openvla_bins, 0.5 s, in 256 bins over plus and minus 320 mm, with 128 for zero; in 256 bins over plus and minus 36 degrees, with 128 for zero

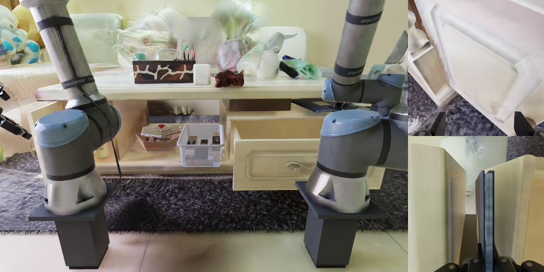R 543 -114 1027, -7 -29 95, 6 95 29, 10. L -683 -5 944, 49 55 68, 69 23 -68, 76. Camera 493, -1 -94 -33

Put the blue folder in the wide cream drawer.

147 134 113 133 100 110 1 128 128 128 128 128 128 221
